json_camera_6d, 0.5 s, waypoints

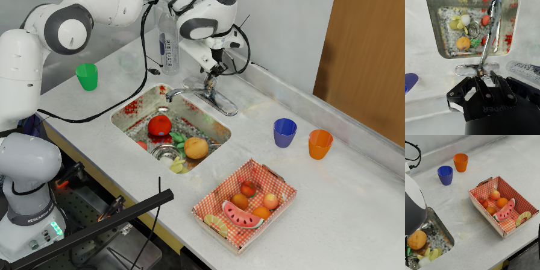R 15 -206 1682, -14 53 84, -69 -66 30, 35. Camera 1288, 0 -66 -75
{"arm": {"position": [0.015, -0.206, 1.682], "rotation": [-0.706, 0.539, -0.459, -0.694, -0.657, 0.296], "gripper": 0.035}}

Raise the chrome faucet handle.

{"arm": {"position": [0.028, -0.211, 1.683], "rotation": [-0.698, 0.500, -0.513, -0.682, -0.682, 0.264], "gripper": 0.000}}
